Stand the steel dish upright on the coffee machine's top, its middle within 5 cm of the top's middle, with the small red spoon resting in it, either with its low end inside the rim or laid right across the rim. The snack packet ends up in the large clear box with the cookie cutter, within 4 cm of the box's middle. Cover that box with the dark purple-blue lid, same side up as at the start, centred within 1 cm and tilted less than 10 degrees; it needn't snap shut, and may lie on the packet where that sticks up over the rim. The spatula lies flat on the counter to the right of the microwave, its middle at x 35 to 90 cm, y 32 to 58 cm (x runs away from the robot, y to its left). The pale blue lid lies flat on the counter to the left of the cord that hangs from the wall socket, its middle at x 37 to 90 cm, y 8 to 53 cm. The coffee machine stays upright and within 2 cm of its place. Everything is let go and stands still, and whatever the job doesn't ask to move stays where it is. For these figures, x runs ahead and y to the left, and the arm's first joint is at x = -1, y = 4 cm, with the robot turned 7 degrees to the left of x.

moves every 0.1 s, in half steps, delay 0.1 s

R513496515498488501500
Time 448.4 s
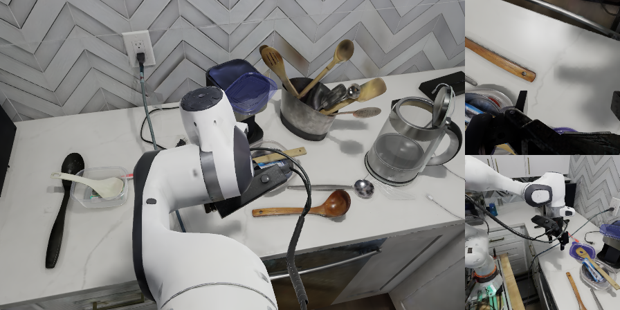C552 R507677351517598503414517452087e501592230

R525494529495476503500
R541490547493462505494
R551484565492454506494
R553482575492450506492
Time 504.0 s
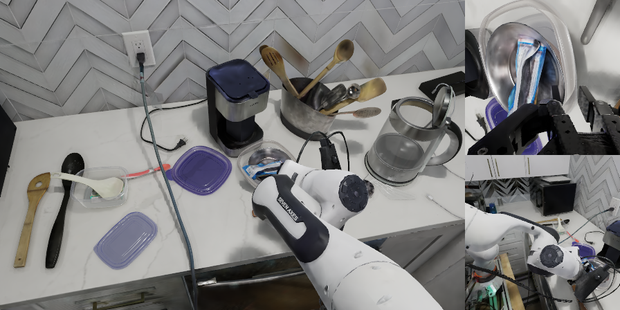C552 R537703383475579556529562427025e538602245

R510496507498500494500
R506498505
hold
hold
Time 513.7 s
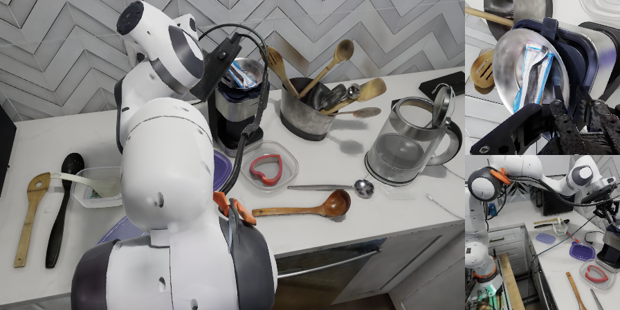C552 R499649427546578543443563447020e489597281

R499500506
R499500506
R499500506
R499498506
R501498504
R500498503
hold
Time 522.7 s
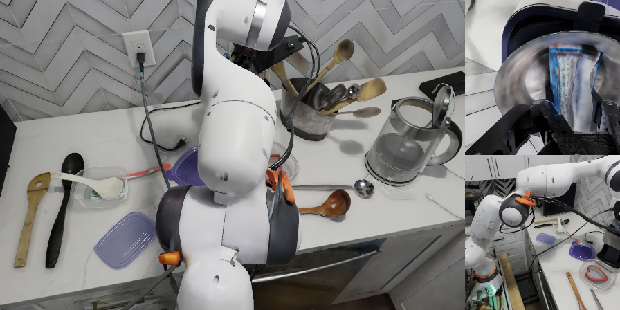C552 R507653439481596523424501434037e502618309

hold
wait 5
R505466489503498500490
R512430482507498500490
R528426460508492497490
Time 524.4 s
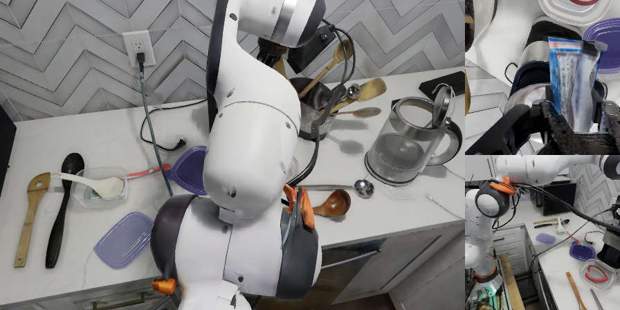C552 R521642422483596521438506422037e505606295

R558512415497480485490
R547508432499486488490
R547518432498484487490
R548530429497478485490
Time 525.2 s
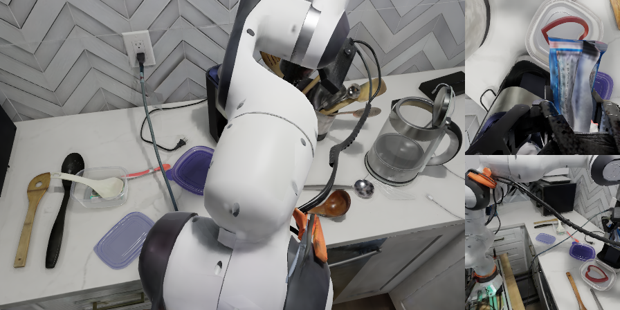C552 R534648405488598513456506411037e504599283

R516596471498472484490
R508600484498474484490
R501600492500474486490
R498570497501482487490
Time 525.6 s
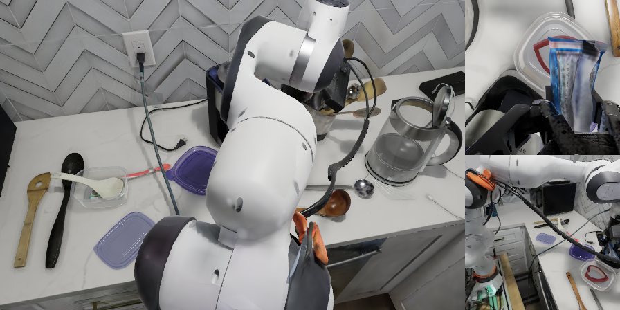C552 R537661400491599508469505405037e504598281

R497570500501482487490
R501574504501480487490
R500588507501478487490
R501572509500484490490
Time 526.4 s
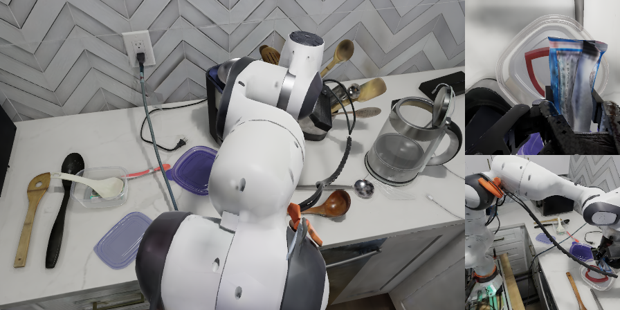C552 R535684400495600502487502401037e503599284

R502580513501490492490
R502570513503492493490
R504548512504494492490
R505538511504496492490
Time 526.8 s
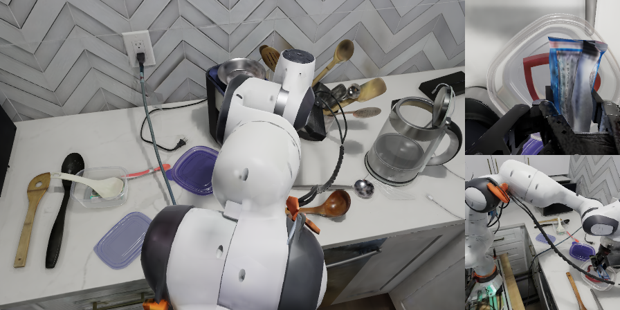C552 R534697401496600500492500400037e504601288

R504532509505498494490
R504530509505498494490
R504530509505498494490
R503528508505498494490
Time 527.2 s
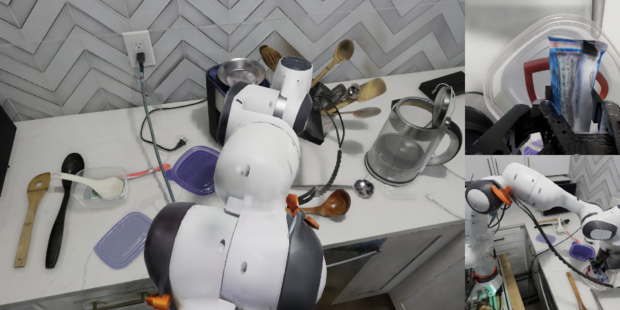C552 R535702402497600500493500400037e504603290

R503526508505498494490
R503524508505498494490
R503524508505498494490
R503520508505498494490
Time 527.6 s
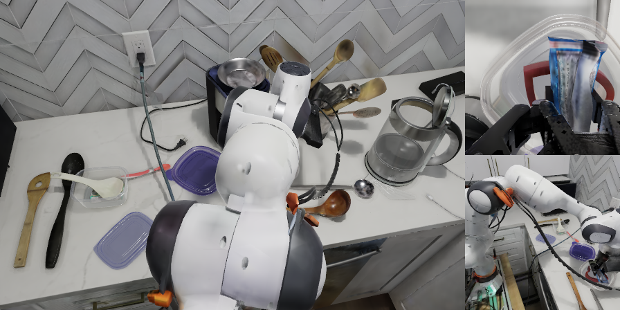C552 R534705402497600500493500400037e504603291

R503514508505498494490
R503508508505498494490
R503504508505498494490
R503504505505498494490
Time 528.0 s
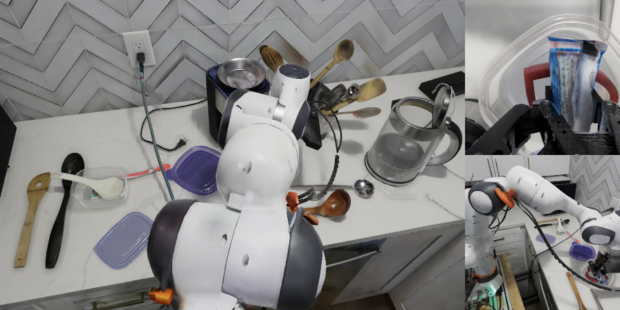C552 R535707402497600501493500400037e505604292

R502504503504498495490
hold
hold
R502496496
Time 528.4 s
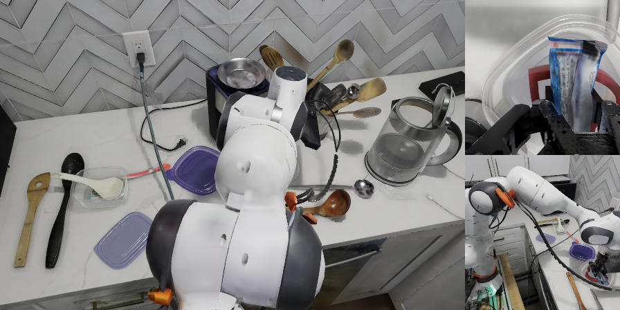C552 R535707403499600502495502400037e504604292

R502496496
R502494496
R502496496
R499496496
hold
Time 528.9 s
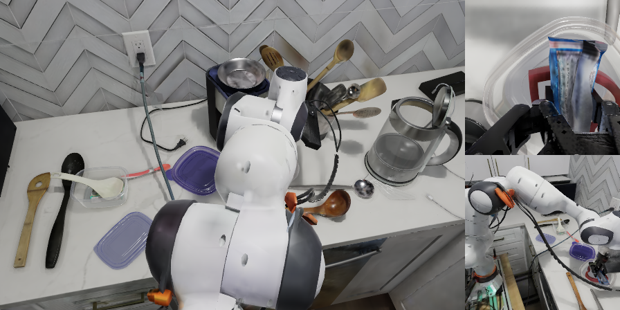C552 R535707403500600503495503400037e504603291

hold
hold
hold
hold
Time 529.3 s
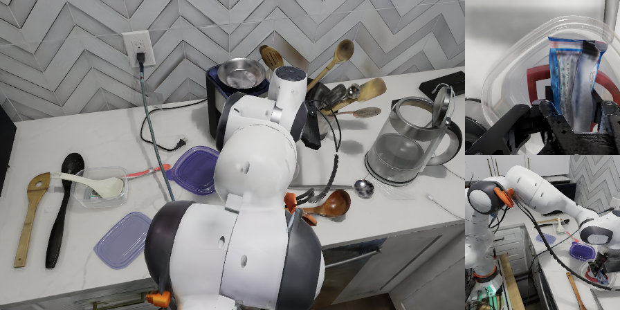C552 R535707403500600503495503400037e504603291

hold
R501500502500502500515
R501500502500502500515
R501500502500502500515
R498500501500500500509
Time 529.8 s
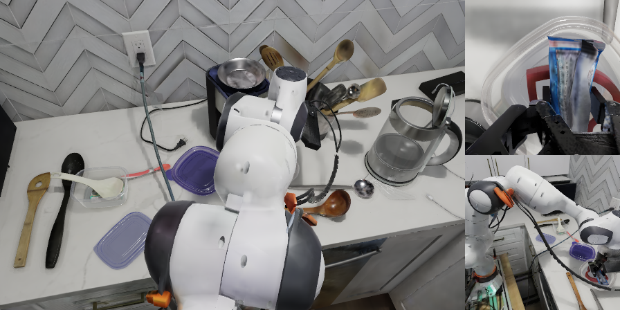C552 R535707403500600503494503400047e504603291

hold
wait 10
R499462498
R494422495
R472410481498498501500
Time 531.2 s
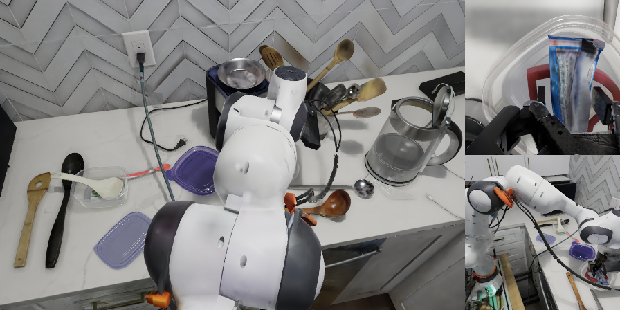C552 R535706403500600503494503400052e504603290

R450412467497496502500
R432428455497494502500
R442458460497494502500
R437474452497494502493
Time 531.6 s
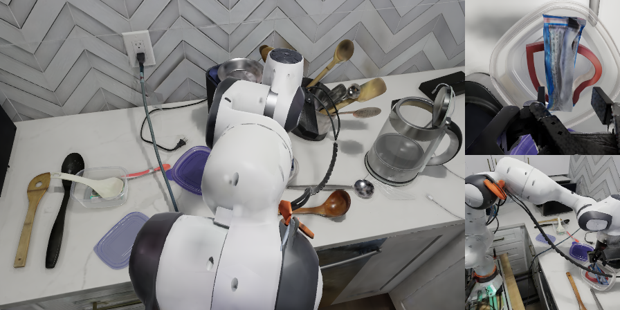C552 R529693401499600504496504400052e501599284

R434484444495494503493
R423484437495494503495
R434484444498494504500
R427482446498494504500
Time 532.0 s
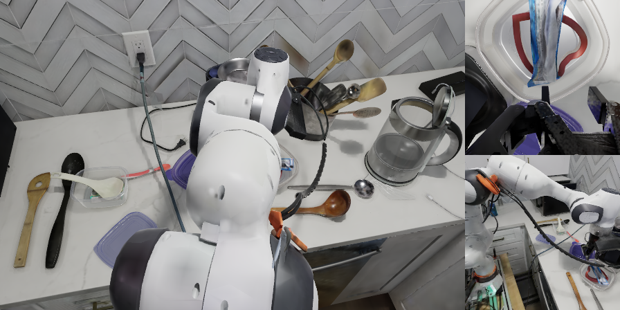C552 R520690395499600503500503400045e498596278

R421480448498494504500
R411480448498494504500
R424484456498496504500
R422486462497494507495
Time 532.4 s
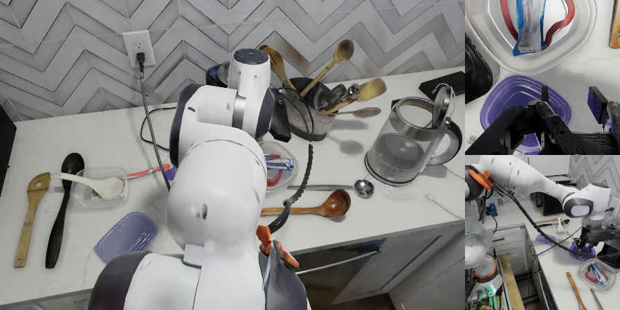C552 R510687391498600503503504400045e496594272

R416488468497494507495
R406488471497494507500
R418492477497496507500
R414494485499494508500
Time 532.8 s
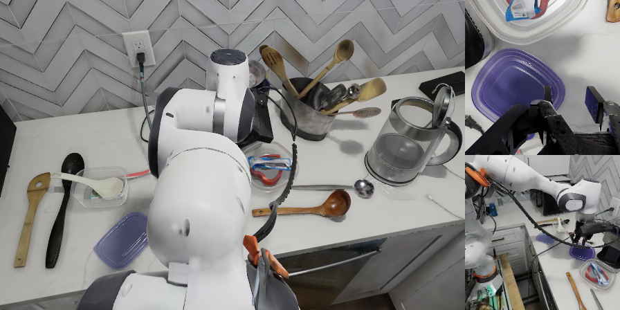C552 R498685387498600504508504400040e493592267

R411494492497494510500
R403496498497494510500
R417496500496496508500
R415498508497496507500
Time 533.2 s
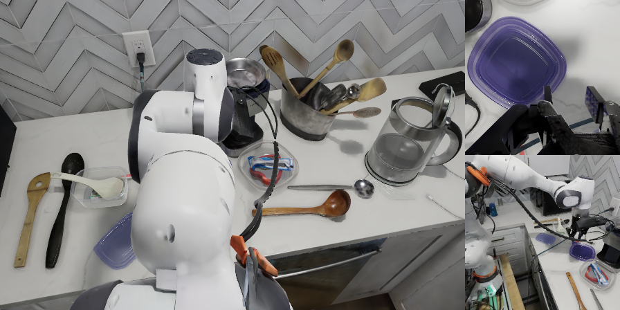C552 R486684386497600504512504401040e492592266

R412498521499494508500
R404498531497494510500
R418500533497496510500
R415504538497496510494
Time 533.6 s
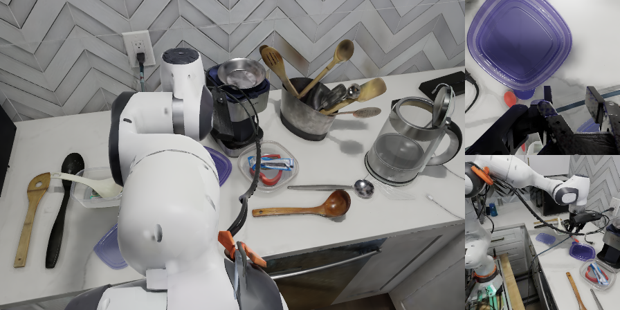C552 R476683386496600504515505401040e490592266

R411506541497496510494
R402506545497494510495
R416504540496494508500
R412510542496496508500
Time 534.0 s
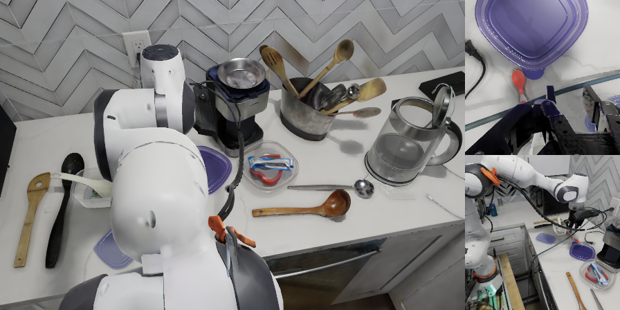C552 R463684390494600504518505402034e489594271

R414518544496496508500
R409522545497496507500
R423520540496496505500
R434528542498498504495
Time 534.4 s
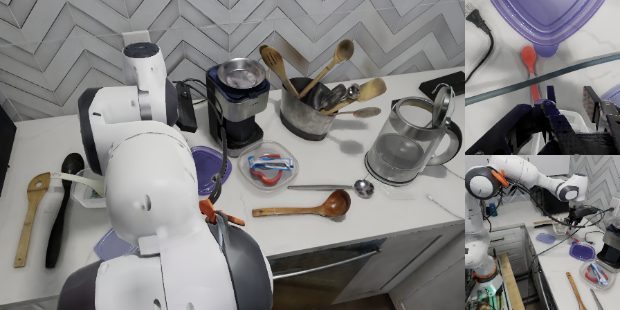C552 R451686393492600503521505402034e487596277

R448532541498498504495
R457534540
R462532537
R467526533
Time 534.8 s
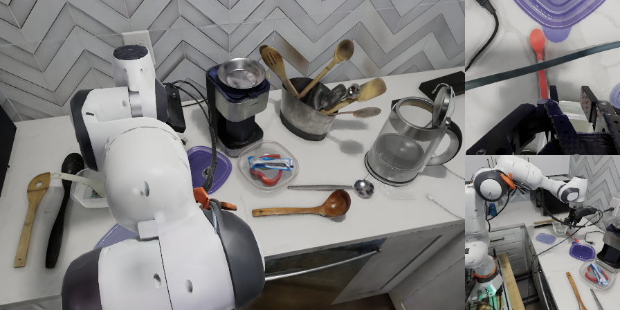C552 R444690396491600502522504403029e486598282

R470522531
R472518527
R474516526
R476516525
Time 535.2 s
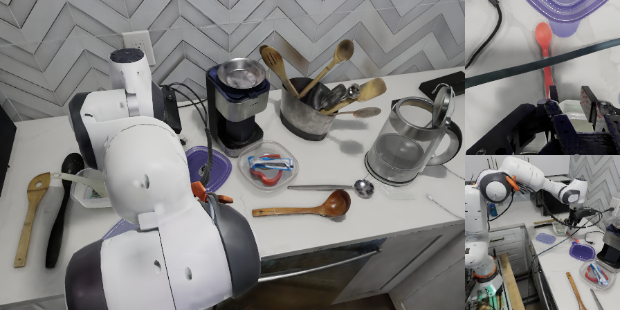C552 R441692398491600502522504403029e485600285

R476516525
R480514524
R483510522
R488508521
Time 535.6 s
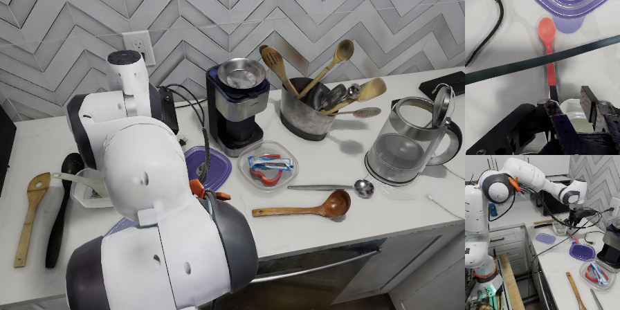C552 R439694399491600502522504403029e485600286

R489506520
R489504520
R490504517
R494504512
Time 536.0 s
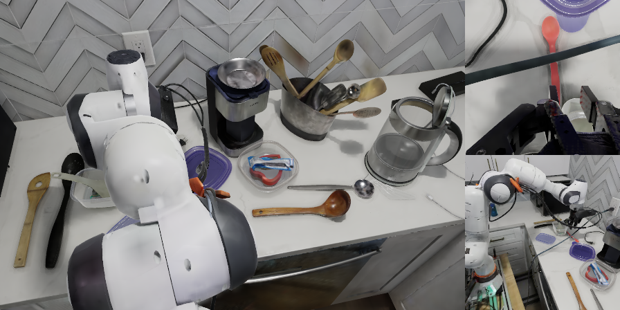C552 R439695400490600502522504403029e484601287

R497502507
hold
hold
R502498496
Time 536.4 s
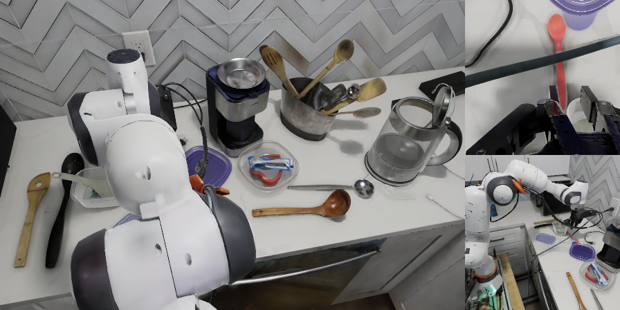C552 R437695402490599502522505403029e484602289

R504498495
R504498495
R504498495
R503498493
R501498494
R501500494
R503500493
R503500493
R503500493
R503500493
R503500493
R504498495
R502498496
R502500496
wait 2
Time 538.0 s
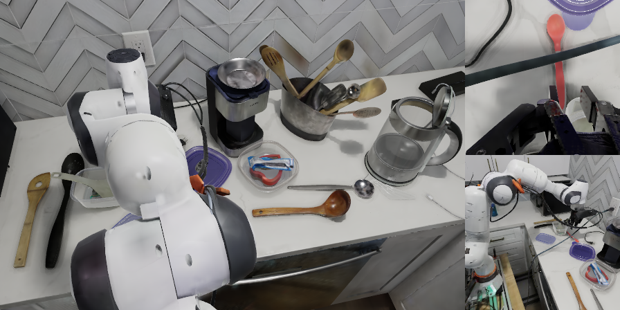C552 R438695401490599502522504403029e484602289

hold
hold
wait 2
R497528502502496499500
R492556503502494499500
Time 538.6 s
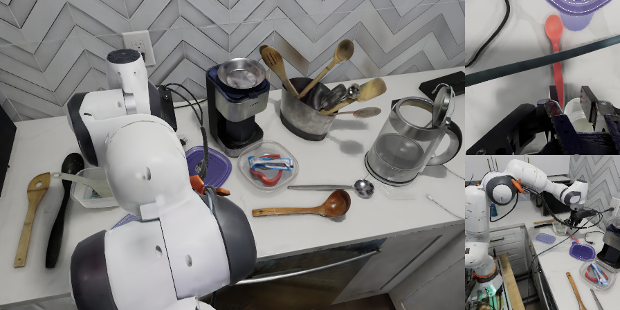C552 R438695401490599502522504403029e484602289

R488576504503490500500
R483584507501488502500
R483580510501488502500
R483556514501490502500
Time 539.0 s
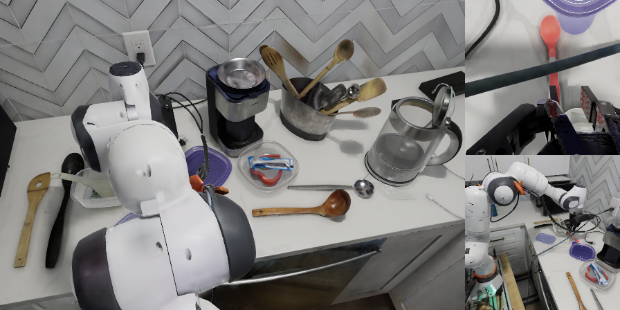C552 R438704399491600501525503403029e484603290

R484546516504492502500
R484538516504492502500
R486536515504492502500
R486534515504492502500
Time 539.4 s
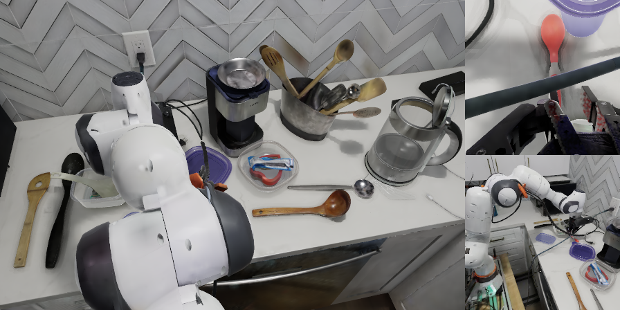C552 R437710399491600500527503404029e484605293

R486532515504492502500
R486532515504492502500
R485530513504494502500
R485530513504494502500
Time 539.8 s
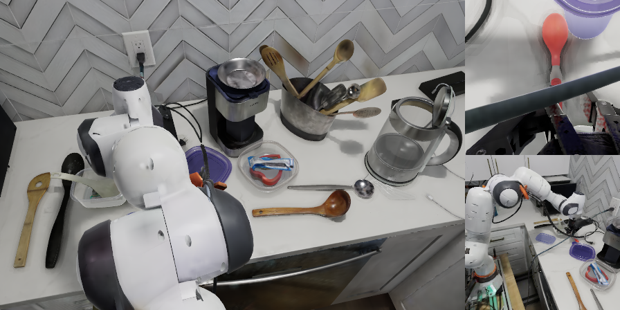C552 R437713399491600500528503404029e484605294

R486526515503494500500
R488520514503494500500
R489514515504494502500
R489512515
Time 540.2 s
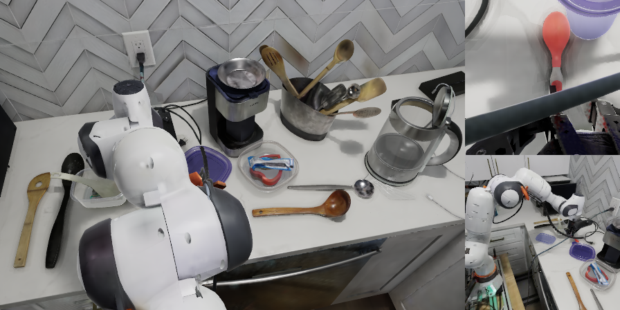C552 R436715399491600500529503404029e483606295

R489512515
R489512513
R491512511
R491508509
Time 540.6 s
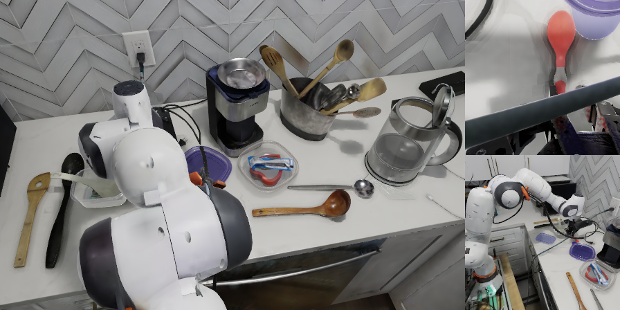C552 R436716400490600502531504405029e483606295

R495502506
R496498505
R499496506
R499496506
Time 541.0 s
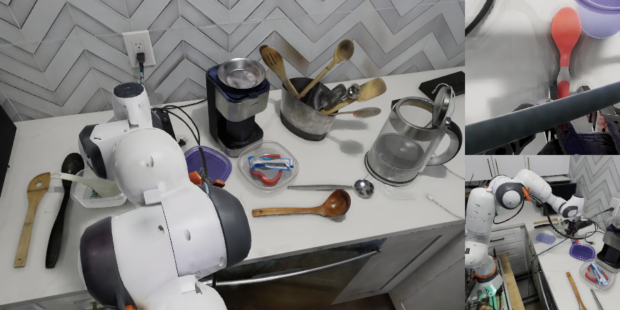C552 R435717400490599502531505405029e483607296

R501498504
hold
hold
hold
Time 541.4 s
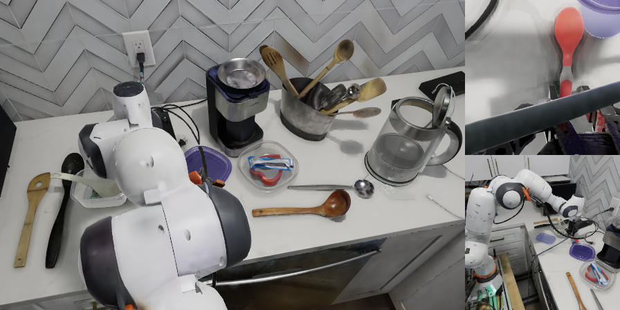C552 R435717401490599502531505405029e483607296

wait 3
R498498497497500500470
R498498497497500500470
R499498496497500500473
R500500497497502500483
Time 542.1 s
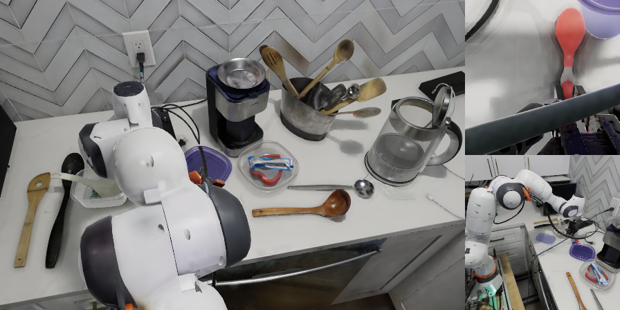C552 R435717401490599502531505405017e483607296

R500500497498502501487
R502500499500502500487
R499500498500502500487
hold
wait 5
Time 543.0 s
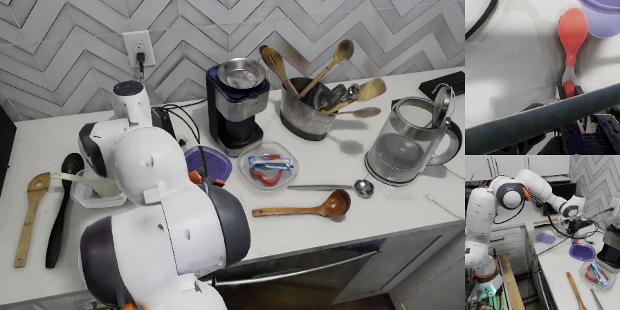C552 R435717401490600502531505405013e483607296

hold
hold
R494490516500510500490
R490478534500520500490
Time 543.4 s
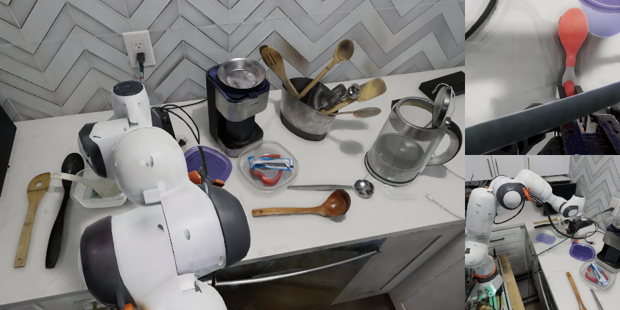C552 R435717401490600502530505405013e483607296

R481466543500534500490
R474460546500542500490
R468458542500548500490
R466458539499550498490
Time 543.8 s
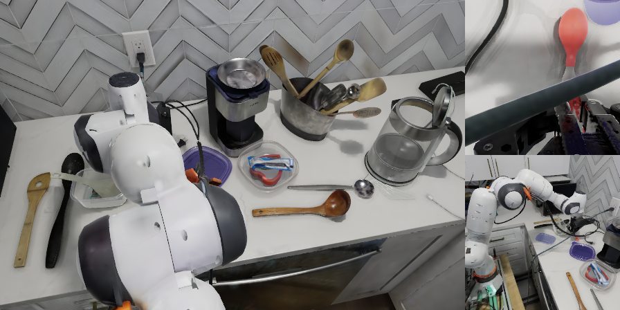C552 R432712406490599503513505401013e481608297

R469454532500552500490
R470450531500554500490
R473442521501554502490
R476434515501554502490
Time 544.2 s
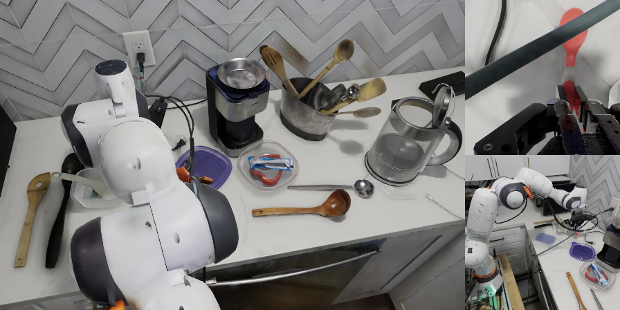C552 R427705409490599506486504401013e479609298

R481420508502554503490
R487408502503554505490
R510384503505550504490
R530366504506548505490
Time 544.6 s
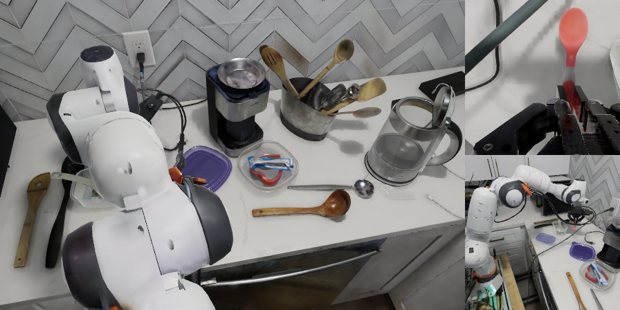C552 R423694411490599510459505409013e477608296

R555356508508540504490
R570354512508536504490
R578358513508532504490
R583362517506530505490
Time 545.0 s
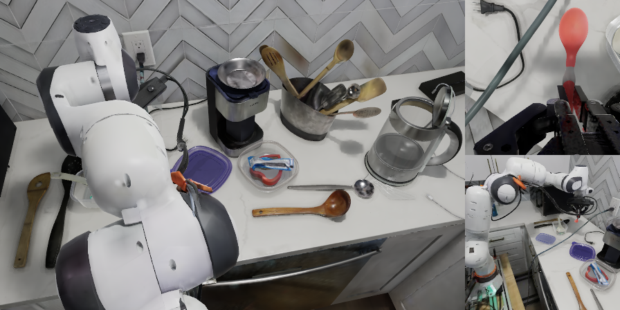C552 R428676413490598516443507418013e479604291

R591372524507530507490
R598382531507530507490
R596408535507528507490
R590430537506524505490
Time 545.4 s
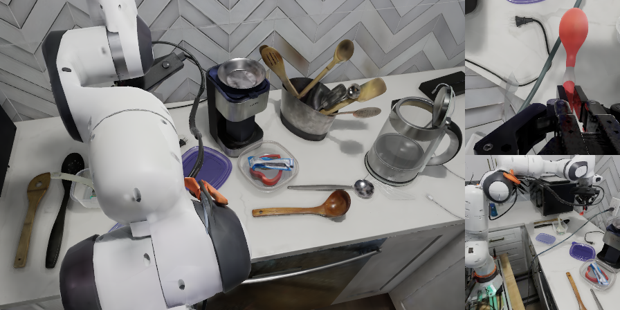C552 R443653417491597522429509430013e483601287

R583446537506522505490
R558464527503514505490
R561472530503514505490
R567478536503514505490
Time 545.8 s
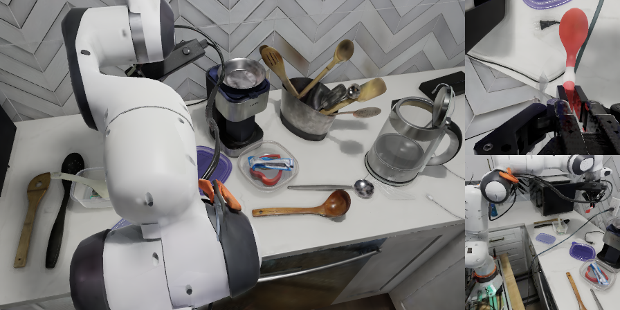C552 R455645421491596527422510438013e485601287

R578478545503516505490
R565484540503514505490
R567488543503514505490
R571490545503514505490
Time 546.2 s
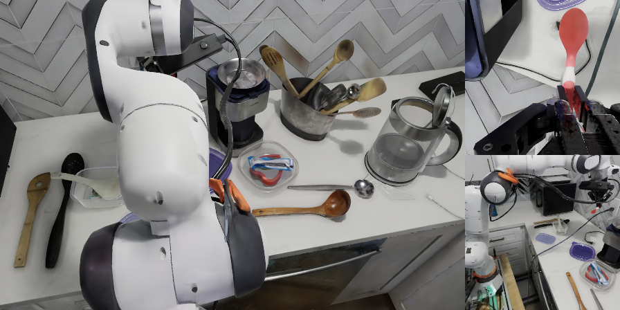C552 R465642426491595530417509445013e487602289

R580490551505516507490
R566492544503512505490
R570492546503512505490
R572490550505514504490
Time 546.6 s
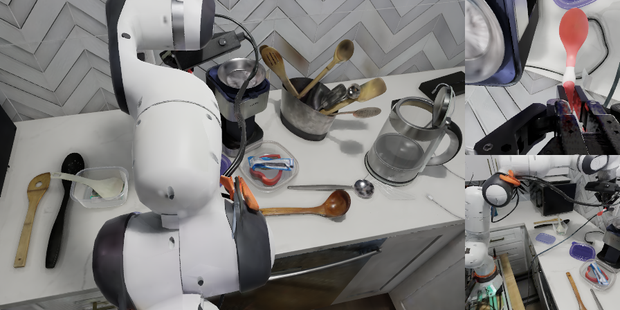C552 R475640431491594532413508451013e490603292

R581488553506516505490
R568490545503512505490
R572490547505512507490
R576490549505514507490
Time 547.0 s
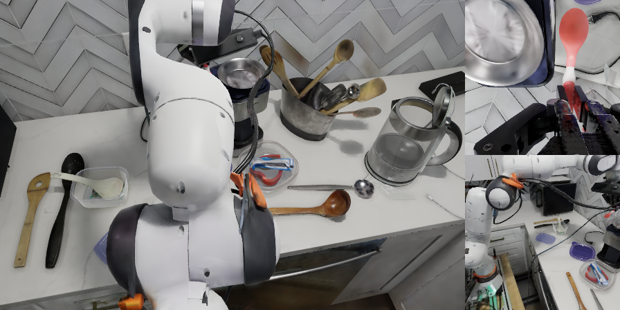C552 R484639436492593535410508457013e492606295

R585488555506514505490
R571492545503512505490
R567502546503512505490
R558508544503510505490
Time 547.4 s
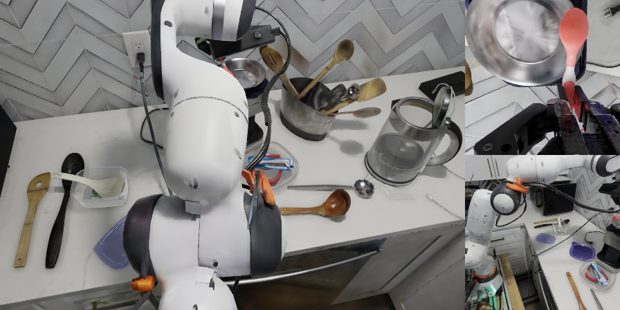C552 R496638441492592537407506464013e495610301

R556512544505510504490
R549512539505508504490
R536516531504506502490
R526518526504504502490
